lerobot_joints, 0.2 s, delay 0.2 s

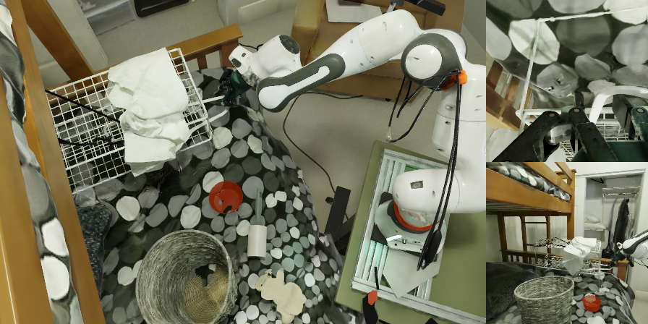R joints 111 -44 -127 -118 -10 173 -60, 687 -167 203, 57 25 -78, -54 83 -13, 35. Camera 375 421 1291, 13 -34 -93, -94 -35 0
{"j1.pos": 110.8, "j2.pos": -44.2, "j3.pos": -127.1, "j4.pos": -117.6, "j5.pos": -10.1, "j6.pos": 173.3, "j7.pos": -59.6, "grip.pos": 40}

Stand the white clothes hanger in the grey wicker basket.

{"j1.pos": 111.6, "j2.pos": -44.6, "j3.pos": -127.7, "j4.pos": -117.0, "j5.pos": -10.5, "j6.pos": 173.5, "j7.pos": -59.3, "grip.pos": 37}
